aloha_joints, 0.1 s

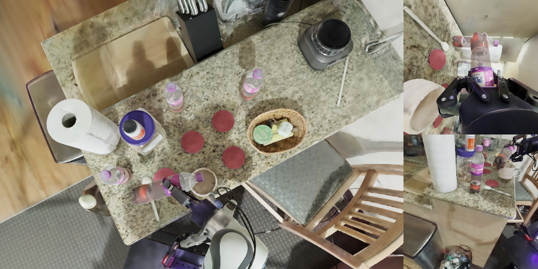R joints -5 -24 -1 -154 88 113 -42, 452 171 184, 36 89 -29, 6 29 96, 59. Camera 487 80 1079, 16 5 -99, 28 -96 0
[-0.080, -0.414, -0.013, -2.680, 1.531, 1.977, -0.729, 0.68]

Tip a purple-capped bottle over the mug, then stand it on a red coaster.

[-0.085, -0.397, 0.028, -2.590, 1.449, 2.068, -0.849, 0.22]
